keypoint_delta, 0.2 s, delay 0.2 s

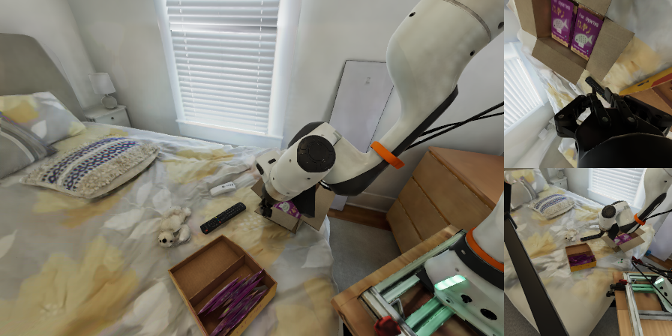R 53 440 452, -19 84 51, -19 48 -86, 28. Camera 624, 2 56 83, 100 -4 0

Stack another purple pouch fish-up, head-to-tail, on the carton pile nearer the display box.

R456494399436518448480511429
